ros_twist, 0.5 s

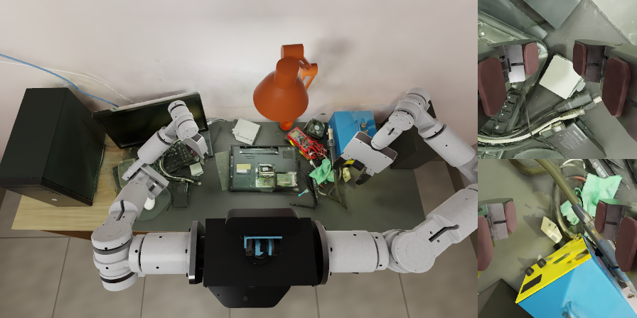R 350 -436 185, -2 0 -100, 65 76 -1, 101. L 488 257 54, -2 -3 -100, -66 -75 4, 51. Camera -47 45 1338, 38 1 -93, -1 -100 -1

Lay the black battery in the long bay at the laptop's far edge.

right_twist: {linear: {x: 0.000, y: 0.000, z: 0.000}, angular: {x: 0.00, y: 0.00, z: 0.00}}
right_gripper: {position: 0.101}
left_twist: {linear: {x: 0.094, y: -0.039, z: -0.010}, angular: {x: 0.04, y: -0.04, z: 1.09}}
left_gripper: {position: 0.063}
